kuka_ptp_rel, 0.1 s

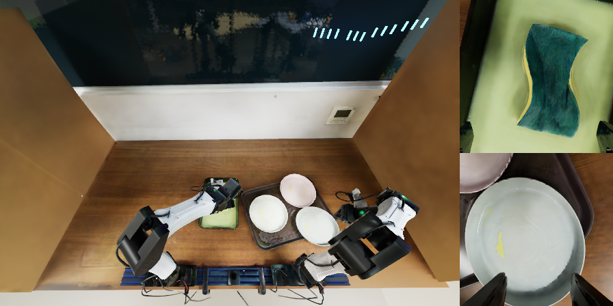R joints -58 93 70 -71 -19 -41, 188 -445 132, 23 23 -94, -24 -93 -29, 44. L joints -44 92 58 -41 -22 -51, 280 70 96, 43 11 -90, 19 -98 -3, 85. Camera -62 3 879, 63 1 -78, 0 -100 -2

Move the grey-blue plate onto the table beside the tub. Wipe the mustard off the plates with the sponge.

R: PTP_REL {A1 -0.04, A2 2.84, A3 2.52, A4 -1.51, A5 2.13, A6 0.67}
R: GRIP(37.9)
L: PTP_REL {A1 0.05, A2 -0.01, A3 0.03, A4 -0.08, A5 0.02, A6 0.04}
L: GRIP(84.4)
